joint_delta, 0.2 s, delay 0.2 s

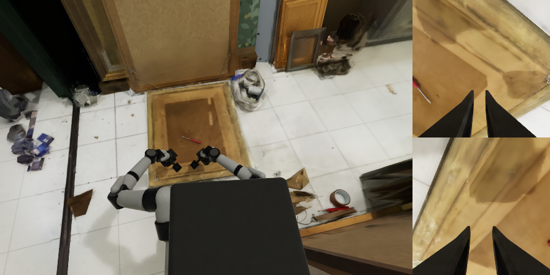R joints -25 14 -51 -83 -60 7 -81, 455 9 105, 1 0 -100, 76 64 1, 27. L joints -31 54 -47 -94 -43 -24 -54, 448 218 149, 13 -15 -98, -63 75 -20, 14. Camera -147 19 1417, 51 -2 -86, -5 -100 -1

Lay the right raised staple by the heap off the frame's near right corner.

R489449475562498502517501 L500522514517504467523501
